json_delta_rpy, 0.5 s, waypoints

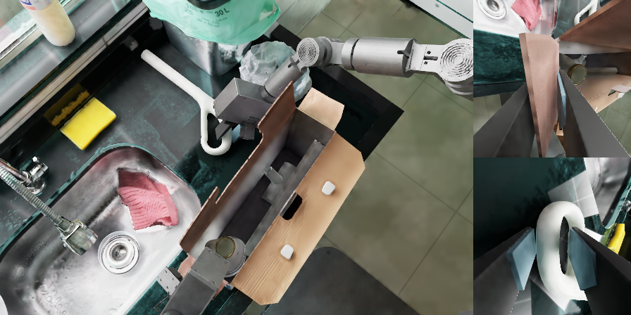R 615 -185 30, 26 53 -81, 60 56 57, 34. L 429 84 216, 16 -46 -87, 7 -88 47, 12. Camera 357 86 940, 21 -25 -94, -76 -65 0

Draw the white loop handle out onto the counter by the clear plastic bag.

{"right": {"position": {"x": 0.1, "y": -0.1, "z": 4.1}, "rotation": {"roll": 0.0, "pitch": 0.6, "yaw": 0.0}, "grip": 0.46}, "left": {"position": {"x": -0.2, "y": 1.7, "z": -2.1}, "rotation": {"roll": 0.4, "pitch": 0.1, "yaw": -0.4}, "grip": 0.11}}
